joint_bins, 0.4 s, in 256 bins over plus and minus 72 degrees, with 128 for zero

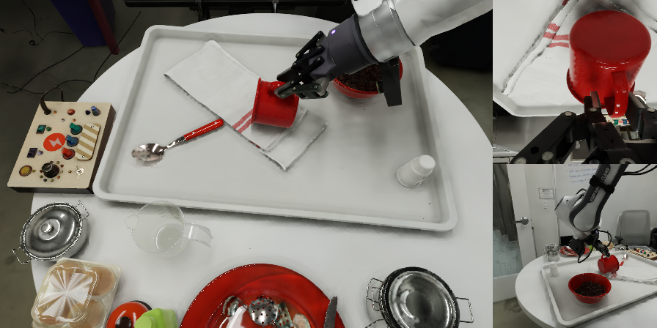R joints 39 39 -21 -104 -27 115 138, 567 63 116, -10 -68 -73, 99 -17 2, 26. Camera 952 -8 557, -45 1 -89, 1 100 0

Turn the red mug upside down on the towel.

128 128 128 128 128 128 128 81
